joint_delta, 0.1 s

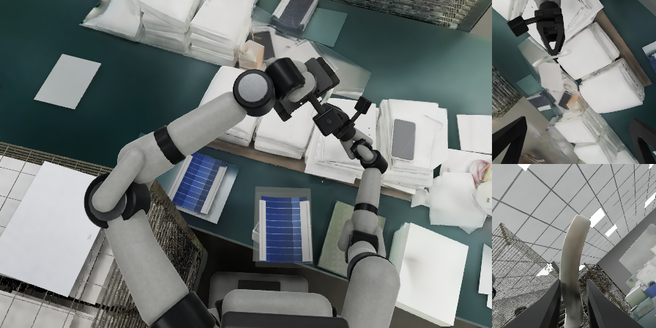R joints -16 6 15 -69 53 42 -84, 583 -139 337, 32 68 66, 77 23 -60, 21. L joints -93 34 -51 -100 -1 4 -85, 462 -48 560, 33 -19 -92, -51 79 -34, 89. Camera 25 52 1212, 38 2 -92, 5 -100 0

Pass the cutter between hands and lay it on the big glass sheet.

R500500500500500500500479 L424424452545475568507500
